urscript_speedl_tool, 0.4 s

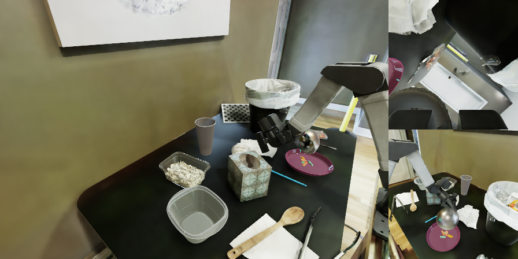R 441 386 727, 61 24 76, -33 -79 51, 4. Camera 546, -1 46 89, 100 3 0

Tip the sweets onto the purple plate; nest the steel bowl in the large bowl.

speedl(in_tool([0.003, 0.034, -0.034, 0.34, 0.22, 0.20]), a=5)
rq_move(255)
